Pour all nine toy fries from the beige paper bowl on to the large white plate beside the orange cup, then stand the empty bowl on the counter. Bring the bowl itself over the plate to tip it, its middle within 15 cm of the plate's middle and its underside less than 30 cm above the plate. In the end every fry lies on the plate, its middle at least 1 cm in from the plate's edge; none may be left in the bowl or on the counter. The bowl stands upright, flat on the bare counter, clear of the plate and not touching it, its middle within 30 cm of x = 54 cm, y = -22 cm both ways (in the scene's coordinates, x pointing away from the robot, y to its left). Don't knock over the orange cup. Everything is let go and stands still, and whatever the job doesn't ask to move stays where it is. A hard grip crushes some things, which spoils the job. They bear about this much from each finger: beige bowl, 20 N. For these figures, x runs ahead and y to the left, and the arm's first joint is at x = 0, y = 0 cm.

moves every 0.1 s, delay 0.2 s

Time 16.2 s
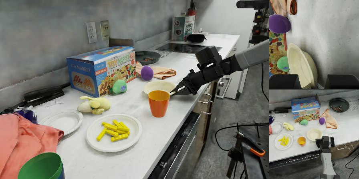C527 R537586413438558552548581466016

R504478498502500502512
R508472495503500502508
R515464490504500503513
R518459486505500503509
R520455485505500503505
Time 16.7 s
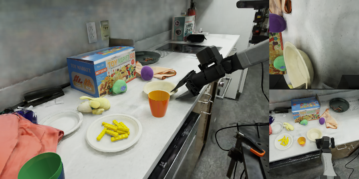C527 R540585410439562550550579463037

R519454485504500503500
R517458487504500503500
R515462488504500503500
R509473492504500503500
R505480495503500502500
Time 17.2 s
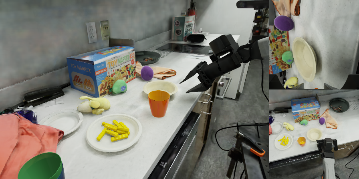C527 R548573404439560551549580464042

R502486497503500502500
R502487498503500502500
R502486499503500502500
R501485500503501502500
R501486500503501502500
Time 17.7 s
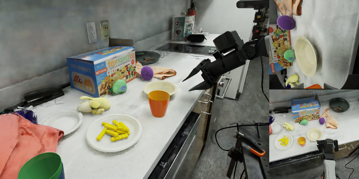C527 R549572403438560551549580465042

R500490501
R500495501
R500498502
R500499502
R500499502
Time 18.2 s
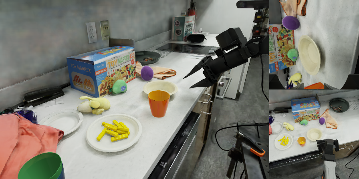C527 R549569403437558552547581466042

R500499501
R500499501
hold
hold
hold
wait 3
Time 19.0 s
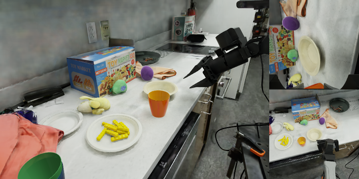C527 R550569403438558552548581466042

hold
hold
hold
hold
hold
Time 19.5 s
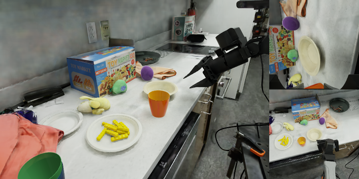C527 R550569403438558553547581466042

hold
hold
hold
hold
hold
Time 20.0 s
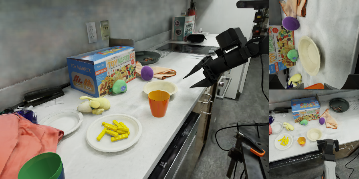C527 R550569403438558553547581466042

done
